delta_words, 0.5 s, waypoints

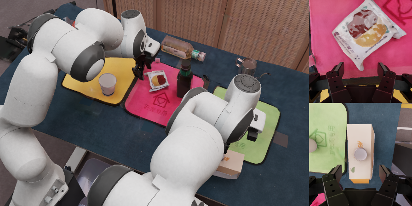R 236 1022 505, 0 100 0, -34 0 -94, 65. L -40 1192 928, 14 99 -6, -45 2 -89, 60. Camera 1226, 0 84 54, 100 0 0

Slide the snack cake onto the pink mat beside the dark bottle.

R tipaway 0 close 1 L left 9 up 80 near 7 tipnear 1 tipright 1
